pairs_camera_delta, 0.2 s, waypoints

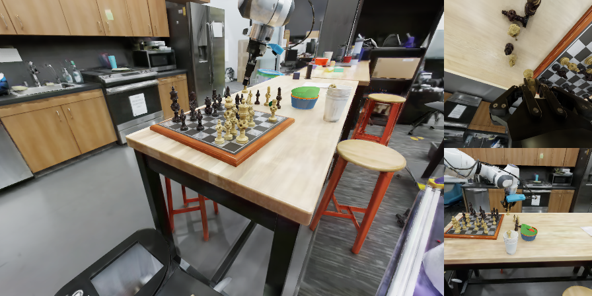R 105 -293 847, -26 82 50, -17 48 -86, 25. Camera 273, -2 -87 -49

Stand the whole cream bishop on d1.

position x=+12 y=+3 z=-54 rotation rx=-0.1 ry=+0.5 rz=-1.2 grip=-25
